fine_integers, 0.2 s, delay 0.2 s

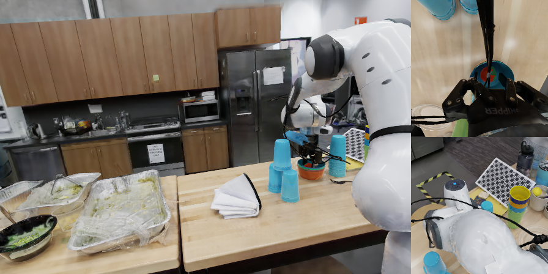R 588 -257 58, 0 0 -100, 100 -8 0, 65. Camera -206 426 506, 94 -23 -26, -26 -96 -10
58831,-25687,5800,23075,21289,-58,6495

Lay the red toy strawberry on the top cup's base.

59213,-25867,4642,22840,21583,32,6460
